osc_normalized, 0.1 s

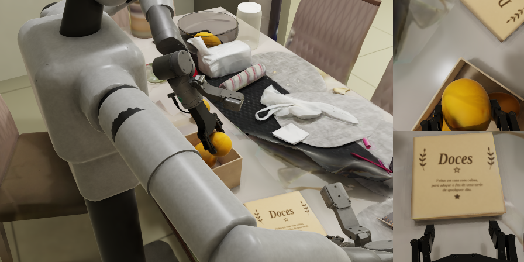R 337 -379 84, 17 68 -71, 97 -25 0, 72. L 294 -31 151, 36 -27 -89, -76 -63 -12, 63. Camera -147 -702 830, 38 68 -63, 87 -49 0

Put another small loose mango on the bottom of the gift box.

[0.000, 0.000, 0.000, 0.000, 0.000, 0.000, -1.00, 0.015, -0.014, -0.086, 0.000, 0.000, 0.000, -0.20]
